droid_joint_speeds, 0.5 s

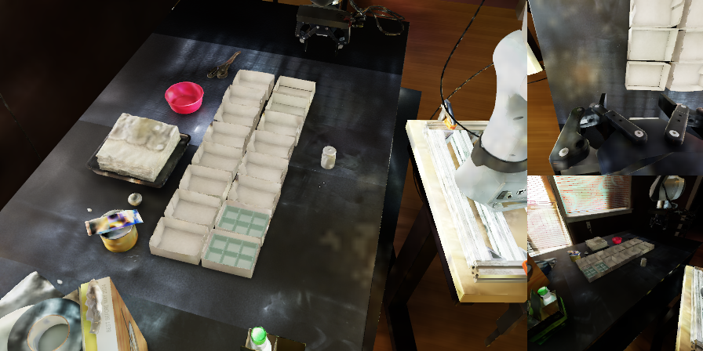R joints 14 21 -59 -125 23 133 48, 399 -385 185, -1 0 -100, 96 -29 -1, 88. Camera 580 717 916, -1 -65 -76, -100 1 0

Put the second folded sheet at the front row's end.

[0.00, 0.00, 0.00, 0.00, 0.01, 0.00, 0.00, 0.01]
